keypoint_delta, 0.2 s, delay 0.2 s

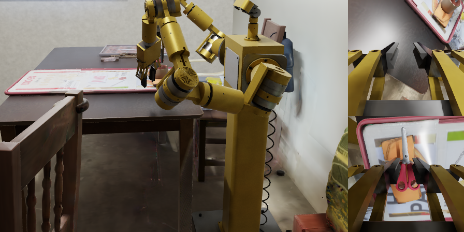R -77 413 1928, -1 99 -15, -100 -1 0, 24. L -103 415 1544, -7 79 61, 71 -39 59, 31. Camera 542, 0 34 94, 100 0 0

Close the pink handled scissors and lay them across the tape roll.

R504498530482500500523501501 L500500500503498503497502498
